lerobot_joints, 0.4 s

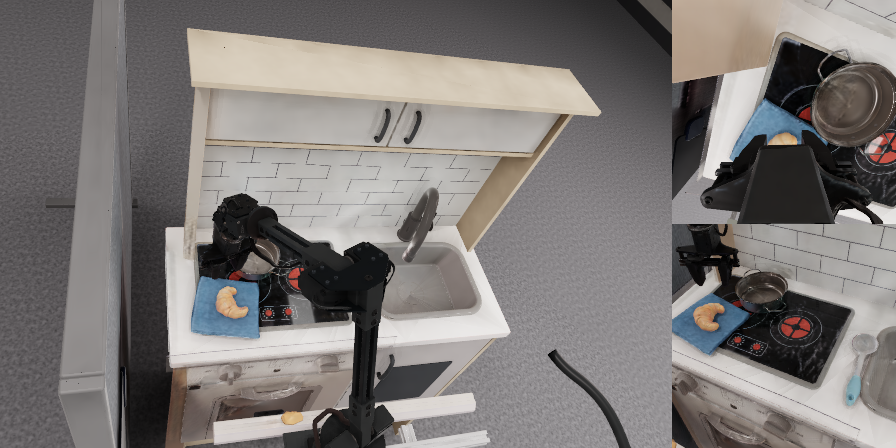R joints 27 22 6 3 60 4, 319 161 73, 1 1 -100, 37 -93 -1, 33. Camera -212 268 855, 60 -31 -74, -18 -95 25
{"j1.pos": 27.1, "j2.pos": 22.2, "j3.pos": 6.3, "j4.pos": 2.6, "j5.pos": 60.1, "j6.pos": 3.8, "grip.pos": 66}

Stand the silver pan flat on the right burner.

{"j1.pos": 21.8, "j2.pos": 29.9, "j3.pos": -5.4, "j4.pos": 2.9, "j5.pos": 64.9, "j6.pos": -0.8, "grip.pos": 64}
